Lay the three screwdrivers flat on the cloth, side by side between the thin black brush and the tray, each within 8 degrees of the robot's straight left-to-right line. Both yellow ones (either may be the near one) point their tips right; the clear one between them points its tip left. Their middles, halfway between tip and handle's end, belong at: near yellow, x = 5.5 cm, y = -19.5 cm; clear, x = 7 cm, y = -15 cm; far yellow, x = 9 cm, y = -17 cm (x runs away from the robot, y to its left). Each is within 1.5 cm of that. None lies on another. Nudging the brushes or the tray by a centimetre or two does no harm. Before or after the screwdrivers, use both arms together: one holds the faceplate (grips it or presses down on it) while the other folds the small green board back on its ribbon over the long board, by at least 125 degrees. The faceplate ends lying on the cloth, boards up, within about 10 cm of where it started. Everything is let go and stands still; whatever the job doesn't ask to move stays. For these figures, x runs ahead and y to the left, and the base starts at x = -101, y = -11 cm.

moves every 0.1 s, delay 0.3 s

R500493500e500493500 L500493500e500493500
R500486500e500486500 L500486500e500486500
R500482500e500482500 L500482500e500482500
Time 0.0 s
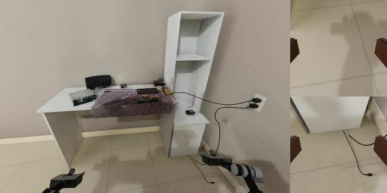C526 R612698399500565576600502499074e617664259 L379715378498568574600502502074e376667238 E500526

R500482500e500482500 L500482500e500482500
R500482500e500483500 L501482500e500483500
R500482500e500483500 L501482500e500483500
R500482500e500482500 L500482500e500482500
R500482500e500482500 L500482500e500482500
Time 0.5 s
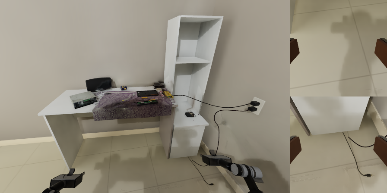C527 R614699400499565576600502500074e620666260 L381716378497568574600502503074e380669237 E500526

R500482500e500482500 L500482500e500482500
R500482500e500482500 L500482500e500482500
R500483500e500482500 L500482500e500482500
R500483500e500482500 L500483500e500483500
R500482500e500482500 L500483500e500483500
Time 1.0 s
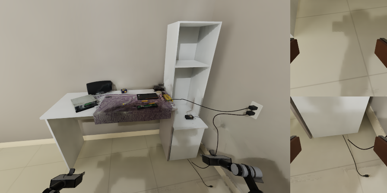C527 R611699395500565576600502499074e616666255 L378716375498567574600502502074e375669235 E500526

R500482500e500482500 L500482500e500482500
R500482500e500482500 L500482500e500482500
R500482500e500482500 L500482500e500482500
R500482500e500482500 L500482500e500483500
R500482500e500483500 L500482500e500483500
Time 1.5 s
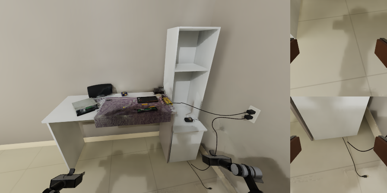C526 R617696400499565576600502500074e624663259 L384713376497567574600501503074e383666236 E500526

R500482500e500482500 L500482500e500482500
R500482500e500482500 L500483501e500482500
R500482500e500482500 L500482500e500482500
R500483500e500482500 L500482500e500483500
R500483500e500482500 L500482500e500482500
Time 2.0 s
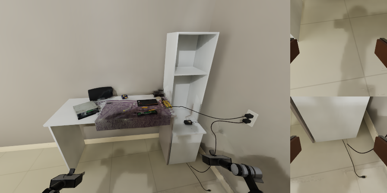C526 R613696404499565576600502500074e620663263 L380714380497568574600501503074e380666240 E500526

R500482500e500482500 L500482500e500482500
R500482500e500482500 L500482500e500482500
R500482500e500483500 L500482500e500483500
R500482500e500483500 L500482500e500483500
R500487501e500487500 L500487500e500487500
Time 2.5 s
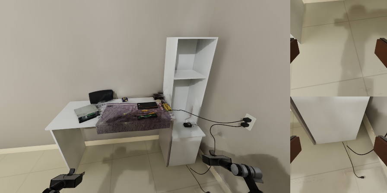C526 R614697400499565576600502500074e620664260 L381714377497568574600501503074e380667236 E500526

R500494501e500493500 L500494500e500494500
Re500497500 Le500497500
Re500497499 Le500497500
Re500497499 Le500497500
Re500497499 Le500497500
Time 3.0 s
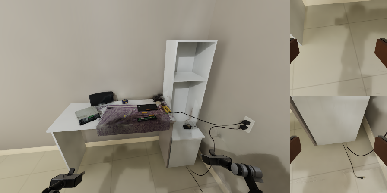C526 R615698401498565576600502501074e623665262 L382714376496567574600501504074e382668236 E500526

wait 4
R494492496498496500500 L506493500499502500500
R488485493496492500500 L512487500497504500500
R476471488494485499500 L523473500495508500495
R466460482491479498500 L533462500494511500495
R463452482491476497493 L538456501494513501494
R460450480490474496493 L538455501493513501495
R460450480490474495495 L539454501493513501493
R460450481491475494500 L539453502493513502494
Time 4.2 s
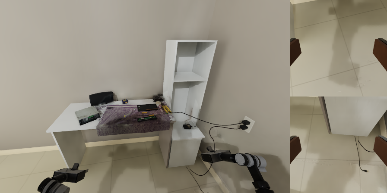C526 R602684393480575563596502528072e629661270 L394702375506574566599501489070e377667244 E500526

R458455478493473493500 L539453501493513502493
R456460477495472494500 L539453502493513502495
R454467472496471494495 L541456498494514503494
R452473471498470495495 L543458496495515503495
R451475470498469495495 L548464490495516503493
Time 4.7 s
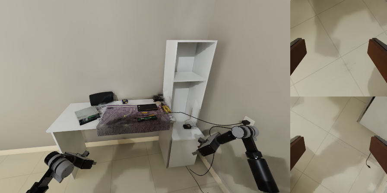C526 R582662381465586536574502567066e630650293 L413681374517583552595501467060e376662267 E500526

R452476469499469495500 L552468485497517502494
R452475469500470495500 L553472480497518502493
R451475468500469494500 L554473478497519503495
R454477470501471495495 L554473479497518503494
R456478472501472495495 L554473479497518503495
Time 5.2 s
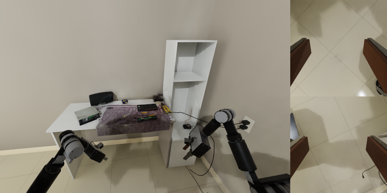C526 R554646362462592507519501598058e617637311 L441660368526590534579501438050e388651292 E500526

R469484480501480496500e464484509 L554473479498518503493
R479489487501488498500e472492502 L554473478498518503494
R489495493500494500500 L552474478498518504494e527467526
R497498499 L550475479498517504495e522463527
L535482486499512503500
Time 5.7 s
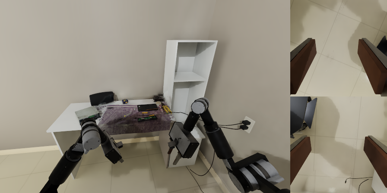C526 R534636347472595492472500596054e599627320 L471646356530594518552500415040e407639306 E500526

L522488492500507502500
Re493503496 L510494496500503501500e500488509
Re493503496 L502498499e493494507
hold
hold
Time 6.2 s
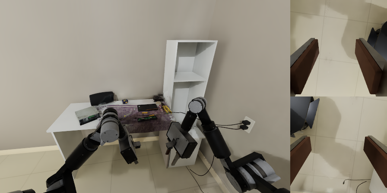C526 R532635347472596491469500595054e596626320 L490637348528596509532500405035e418627315 E500526

B505501499
B510501499
B514502498
B518502498
B519503499
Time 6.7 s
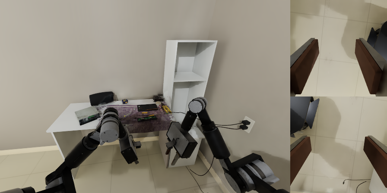C526 R532635347472595491469500595054e595627319 L490637348527596509532500405035e416625317 E500526

B520503499
B520504499
B520504499
B520504499
B520504498
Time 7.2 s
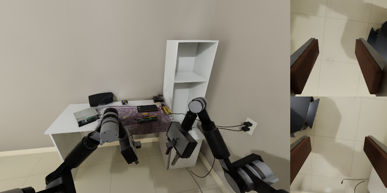C527 R532636345472595491469500595054e594628317 L490638346528596509531500405035e416626315 E500526

B520504498
B520504498
B520504498
B520504499
B520504499
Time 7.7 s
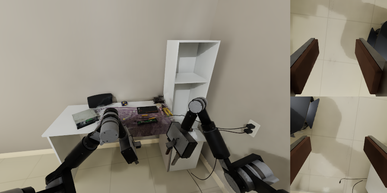C526 R530634348472595491469500595054e593626320 L489636349528596509531500405035e415624318 E500526

B520504499
B520503499
B520503498
B520503498
B520504498
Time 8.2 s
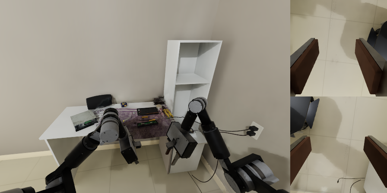C526 R532634345472595491470500595054e594626316 L490637346528596509530500405035e416625316 E500526

B519504499
B519504499
B519504499
B520504498
B520504498
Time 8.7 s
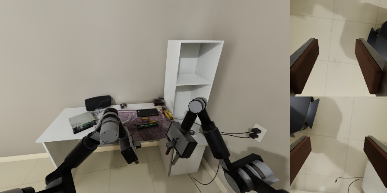C527 R529636347472595491470500595054e592628318 L488638348528596509530500405035e414627318 E500526

B520504498
B520504499
B520504499
B520504499
B520504498
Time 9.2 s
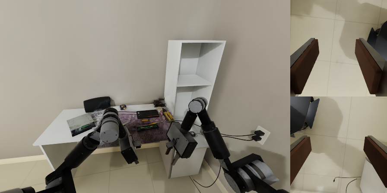C526 R531640346472595491470500595054e593632318 L489642348528596509530500405035e415630317 E500526

B520504498
B520504498
B520503499
B520503499
B520503499
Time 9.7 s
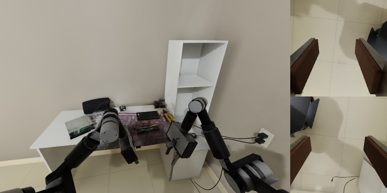C526 R530635347472595491469500595054e592627319 L488637349528596509531500405035e414626318 E500526

B520504498
B520504498
B519504499
B519504499
B519504499
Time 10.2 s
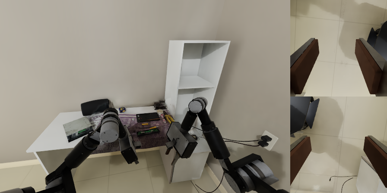C526 R532634345472595491469500595054e594626317 L490636347528596509531500405035e416624316 E500526

B520504498
B520504498
B520504498
B520504499
B520504499
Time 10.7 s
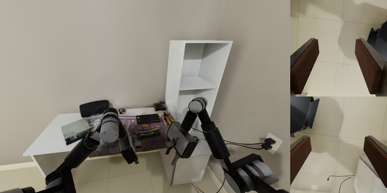C527 R530635347472595491470500595054e592627318 L488637348528596509530500405035e414625318 E500526

B520504499
B520504498
B520503498
B520503499
B520503499
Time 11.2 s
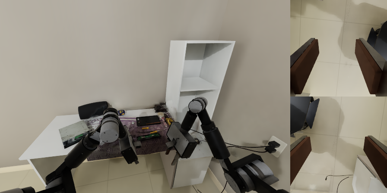C526 R530634348472595491471500596053e592626319 L488636350528596509529500404035e414624320 E500526

B520504498
B520504498
B519504498
B519504499
B519504499
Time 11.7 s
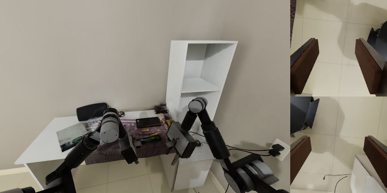C526 R530634348472595491470500596054e592626319 L488636350528596509530500405035e414624320 E500526

B520504499
B520504498
B520504498
B520504499
B520504499
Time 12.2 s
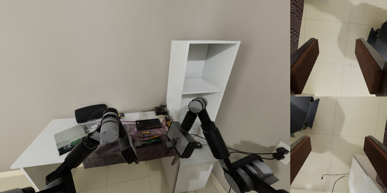C527 R531637348472595491470500596053e593629319 L489639349528596509530500405035e415627319 E500526

B520504499
B520504498
B520504498
B520503498
B520503499
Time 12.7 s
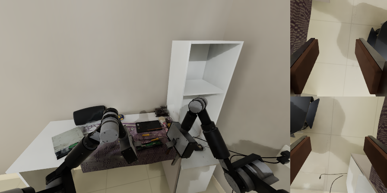C527 R530636347472595491470500595053e592628318 L488638349528596509530500405035e414626318 E500526

B520503499
B520504499
B520504499
B519504498
B519504498
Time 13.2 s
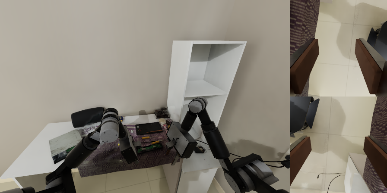C527 R531634344472595491470500595053e593626316 L489636346528596509530500405035e415624315 E500526

B519504498
B520504498
B520504499
B520504499
B520504499
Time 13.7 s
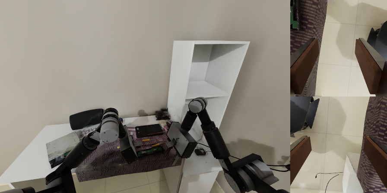C526 R531636347472595491470500595053e593628319 L489638348528596509531500405035e415626318 E500526

B520504498
B520504498
B520504499
B520504499
B520504499
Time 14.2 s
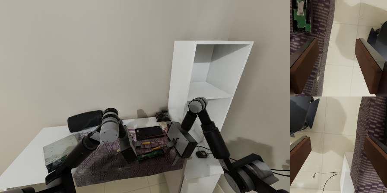C526 R533635347472595491470500595053e595627318 L491638348528596509530500405035e417626318 E500526

B520504498
B520503498
B519503499
B519503499
B519504499
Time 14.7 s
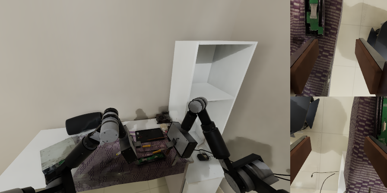C527 R528633345472595491470500596053e590625316 L487635347528596509530500405035e412624317 E500526

B520504498
B520504498
B520504498
B520504499
B520504499
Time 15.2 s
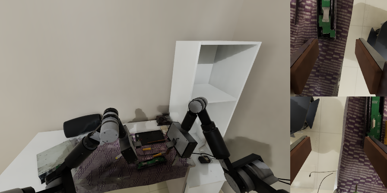C526 R530639351472595491469500595053e592631323 L488641352528596509531500405035e414630321 E500526

B520504499
B520504498
B520504498
B520504498
B520504499
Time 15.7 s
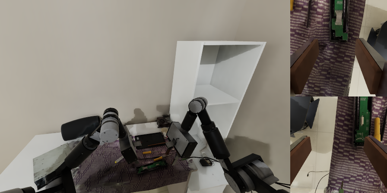C527 R527635345472595491470500596053e589627316 L485637347528596509530500405035e411625317 E500526

B520504499
B515503499
B510502499
B505502499
hold
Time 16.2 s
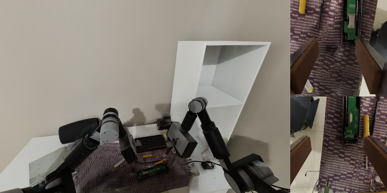C527 R527637346472595491470500595053e589629318 L485639348528596509531500405035e411627317 E500526

hold
E500612
E500612
E500567
E500517
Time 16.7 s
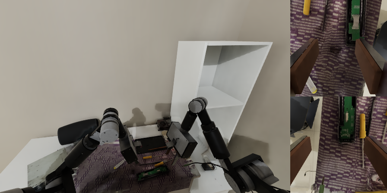C526 R531634347472595491470500595053e593626318 L489636348528596509530500405035e415624318 E500529

hold
hold
R499504501 L502504498
R498508502 L503508495
R497516504500501500494 L504516489e489507498
